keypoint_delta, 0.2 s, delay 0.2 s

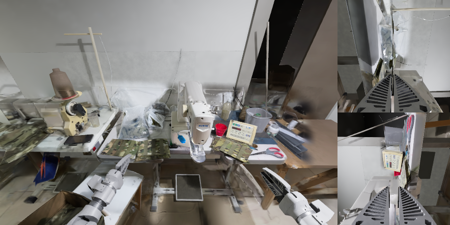R 446 567 408, -19 1 98, 0 100 -1, 22. L -224 584 522, 27 -1 96, 0 -100 -1, 2. Base. Camera 646, 0 50 86, 100 1 0

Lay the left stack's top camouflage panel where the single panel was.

R500500500500495500500504500 L480503499496502502496493502 B500500500
